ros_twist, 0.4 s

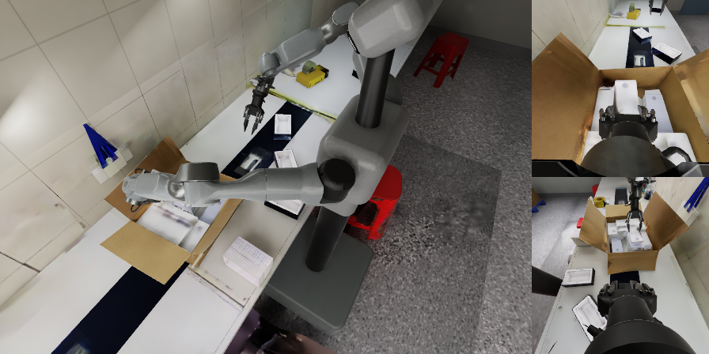R 498 -75 266, 0 56 -83, 100 0 0, 41. L 585 308 153, 6 -58 -81, -99 -11 1, 72. Camera -89 692 1163, 33 -51 -79, -84 -54 0

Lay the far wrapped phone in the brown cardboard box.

right_twist: {linear: {x: 0.000, y: 0.000, z: 0.000}, angular: {x: 0.00, y: 0.00, z: 0.00}}
right_gripper: {position: 0.040}
left_twist: {linear: {x: 0.002, y: 0.001, z: -0.009}, angular: {x: 0.00, y: 0.00, z: 0.00}}
left_gripper: {position: 0.058}
